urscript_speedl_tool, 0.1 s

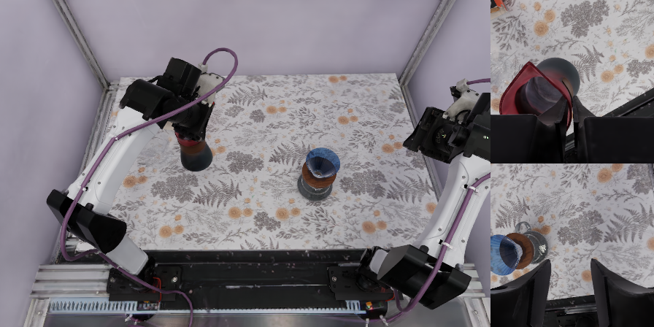R 404 665 440, 0 71 70, 94 24 -24, 47. L -124 677 486, 30 84 44, 84 -2 -54, 6. Camera 953, -1 86 51, 100 2 0

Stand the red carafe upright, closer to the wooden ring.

speedl(in_tool([0.000, 0.000, 0.000, 0.00, 0.00, 0.00]), a=5) # right
rq_move(121) # right
speedl(in_tool([0.004, 0.141, 0.003, -0.19, -0.01, 0.26]), a=5) # left
rq_move(255) # left
